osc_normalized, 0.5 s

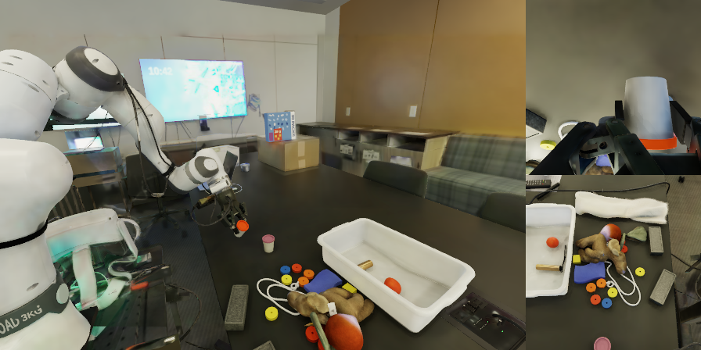R 482 302 91, 22 -44 -87, 87 49 -2, 42. Camera 277 -432 553, 38 88 -30, 91 -41 -5

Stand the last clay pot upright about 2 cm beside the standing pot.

[0.018, -0.066, 0.029, -0.463, -0.254, -0.009, 0.96]
